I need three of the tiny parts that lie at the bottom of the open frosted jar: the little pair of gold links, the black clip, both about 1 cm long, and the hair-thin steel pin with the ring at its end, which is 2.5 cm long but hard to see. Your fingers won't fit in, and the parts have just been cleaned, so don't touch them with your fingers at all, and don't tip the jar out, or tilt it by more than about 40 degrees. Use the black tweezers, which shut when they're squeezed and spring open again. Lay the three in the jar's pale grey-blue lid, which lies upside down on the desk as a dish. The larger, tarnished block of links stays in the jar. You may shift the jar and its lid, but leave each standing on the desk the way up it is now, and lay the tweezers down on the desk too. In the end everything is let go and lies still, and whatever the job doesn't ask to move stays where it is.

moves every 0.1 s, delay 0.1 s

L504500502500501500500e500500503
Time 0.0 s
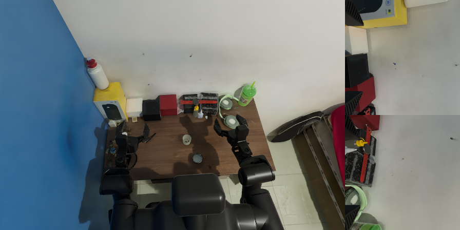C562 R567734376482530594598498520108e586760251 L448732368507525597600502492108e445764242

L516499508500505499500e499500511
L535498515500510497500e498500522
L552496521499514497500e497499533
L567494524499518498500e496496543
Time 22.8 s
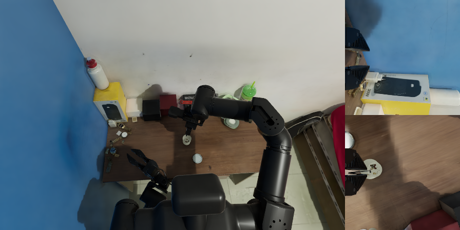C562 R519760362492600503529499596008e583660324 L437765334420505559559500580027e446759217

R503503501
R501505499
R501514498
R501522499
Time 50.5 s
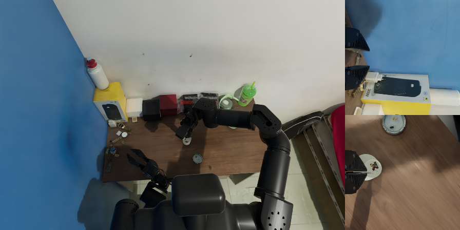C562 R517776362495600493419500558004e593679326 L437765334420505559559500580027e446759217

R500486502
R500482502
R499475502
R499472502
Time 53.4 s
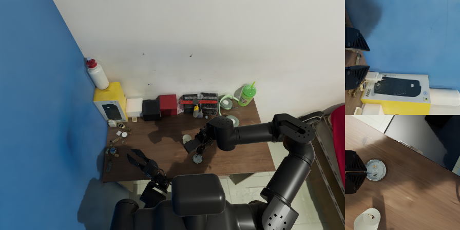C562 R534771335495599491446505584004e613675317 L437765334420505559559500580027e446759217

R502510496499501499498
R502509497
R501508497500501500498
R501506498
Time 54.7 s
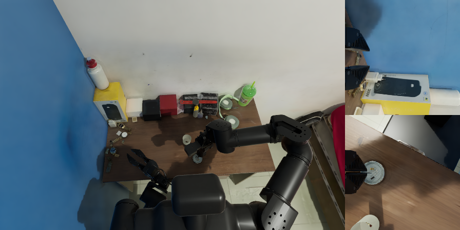C562 R535776334495599491447505585005e613678317 L437765334420505559559500580027e446759217

hold
hold
hold
hold
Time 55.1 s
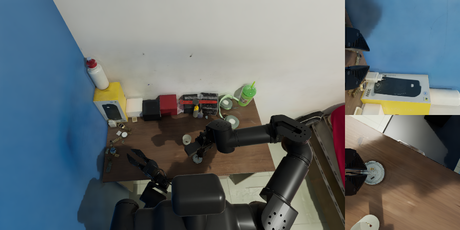C562 R535776334495599491447505585008e613678317 L437765334420505559559500580027e446759217

hold
R502491502500502501500
R504482504500503503500
R507480507501507509500
R510484508501510514500
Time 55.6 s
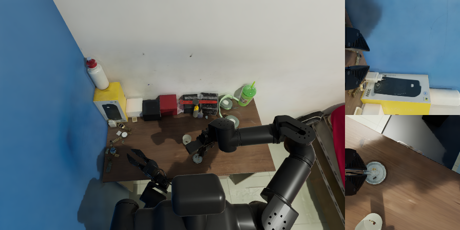C562 R536772335489599491451503587008e619678313 L437765334420505559559500580027e446759217

R514488508501512515500
R514491507500513515500
R513493506500512515500
R514495506500512515500
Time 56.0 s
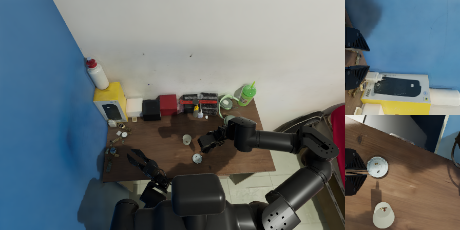C562 R540768338469595494464494593008e632682301 L437765334420505559559500580027e446759217

R513497505500512515500
R514499506500513514500
R514501507500513514500
R514502506500512515500
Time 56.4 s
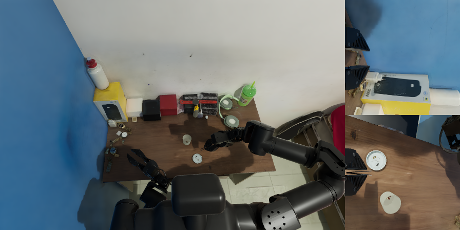C562 R545766341447585502484488598008e642687284 L437765334420505559559500580027e446759217

R515505504499512515500
R515507504499513514500
R514508503499513514500
R512509503499512514500
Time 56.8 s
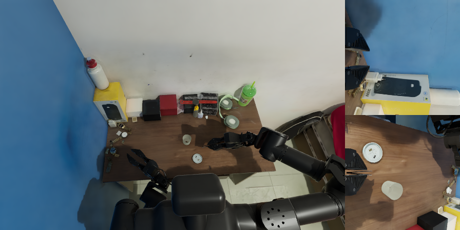C562 R549767344431571512504487599008e647690273 L437765334420505559559500580027e446759217

R513511503499512514500
R512512502500512514500
R511515501499512514500
R510517500499512514500
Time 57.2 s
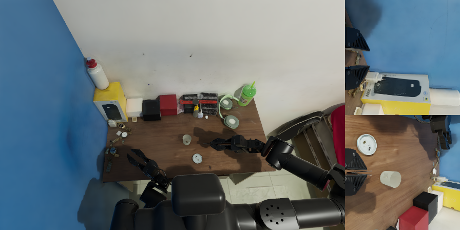C562 R552770346420555525523489597008e648692268 L437765334420505559559500580027e446759217

R509520499499512514500
R507522498498511514500
R505523496498508511500
R503521496499505506500
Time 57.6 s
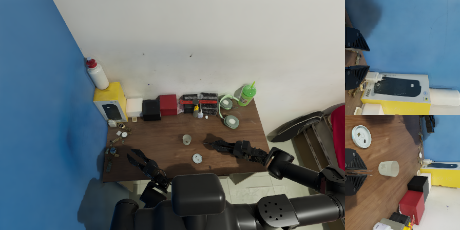C562 R555776348416539538539496592008e646695271 L437765334420505559559500580027e446759217

R501517497499503504500
R500513498499503504500
R500511498499503503500
R501509497499502502500e498509502
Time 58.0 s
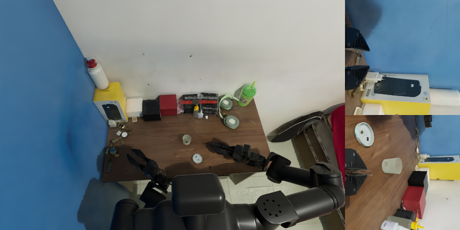C562 R556781347416535542544499590008e645699276 L437765334420505559559500580027e446759217

R501508498e498508501
R500508499
R499507500
R499503500
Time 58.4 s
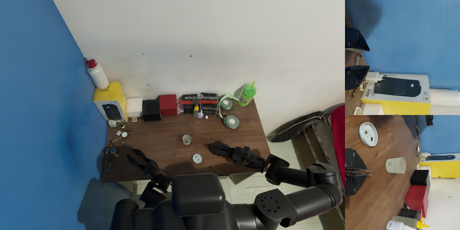C562 R556785347416535542545500589008e644701277 L437765334420505559559500580027e446759217

hold
hold
hold
R500499500500500500522
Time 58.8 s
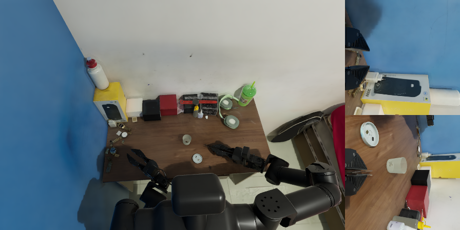C562 R556785347416535542545500589008e644701278 L437765334420505559559500580027e446759217

R500499500500500500522
R500499501500500500517
R500499501500500500507
hold
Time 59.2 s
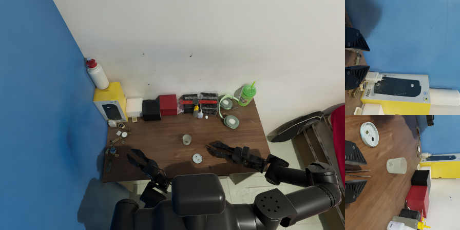C562 R556785347416535542545500589029e644701277 L437765334420505559559500580027e446759217

hold
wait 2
R500482500
R500465500
R501453503
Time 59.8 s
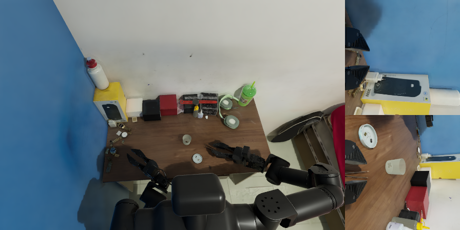C562 R556779346416536541544501590030e645698273 L437765334420505559559500580027e446759217

R500453503
R500470503
R500488502
hold
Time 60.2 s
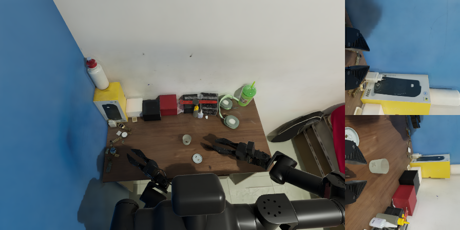C562 R556767347416535542545500589030e648693265 L437765334420505559559500580027e446759217

hold
hold
hold
hold
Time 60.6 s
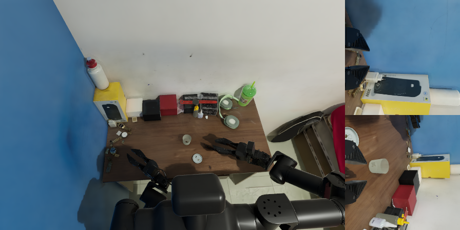C562 R556767347416535542545500589030e648693265 L437765334420505559559500580027e446759217

hold
hold
hold
hold
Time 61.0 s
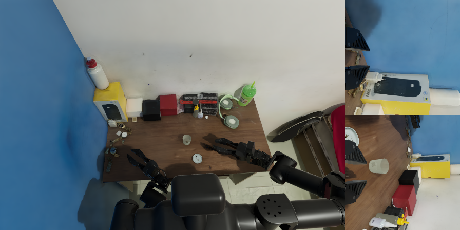C562 R556767347416535542545500589030e648693265 L437765334420505559559500580027e446759217

hold
hold
hold
hold
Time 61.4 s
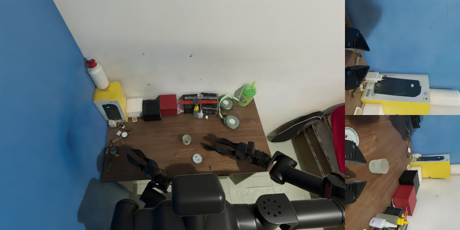C562 R556767347416535542545500589030e648693265 L437765334420505559559500580027e446759217

done
